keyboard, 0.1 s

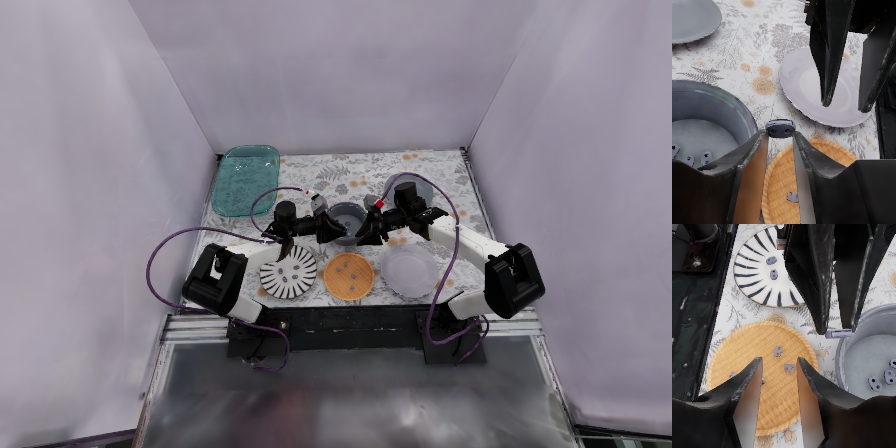R 52 758 401, -94 30 -14, -10 14 98, 27. L 4 778 442, 98 11 19, 21 -26 -94, 20. Camera 941, -2 86 51, 100 2 0

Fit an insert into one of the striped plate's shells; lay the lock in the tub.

R> a1 f6 s2 i2 q2 l3 x1 L> d2 r1 w13 q2 j3 x20
